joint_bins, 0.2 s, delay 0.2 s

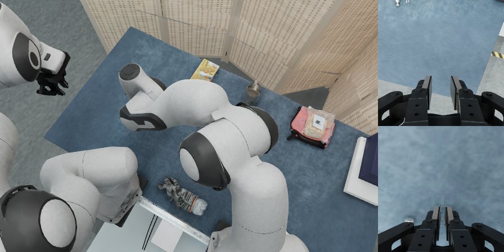R joints 38 40 24 -104 -25 140 98, 316 315 50, 2 0 -100, -91 -41 -2, 7. L joints 36 -44 18 -155 14 113 75, 179 519 312, 0 0 -100, -97 -25 0, 22. Camera 24 -47 1021, 31 16 -94, 46 -89 0

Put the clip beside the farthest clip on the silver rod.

132 132 126 137 129 123 136 0 128 128 128 128 128 128 128 67
